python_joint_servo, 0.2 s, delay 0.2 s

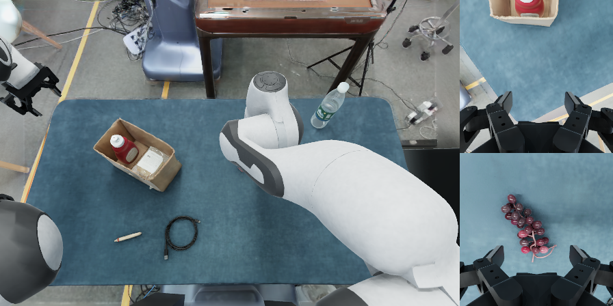R joints 8 24 8 -112 -4 134 56, 593 -79 140, -1 0 -100, -99 -14 1, 85. L joints -3 28 33 -88 -14 114 103, 627 535 286, 2 5 -100, -90 43 0, 68. Camera 252 -17 883, 39 2 -92, 6 -100 0
right.servo_j([0.143, 0.412, 0.143, -1.948, -0.071, 2.347, 0.974])
right.gripper.move(0.085)
left.servo_j([-0.056, 0.482, 0.581, -1.540, -0.239, 1.989, 1.796])
left.gripper.move(0.068)

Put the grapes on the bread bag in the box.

right.servo_j([0.159, 0.433, 0.130, -1.927, -0.073, 2.351, 0.990])
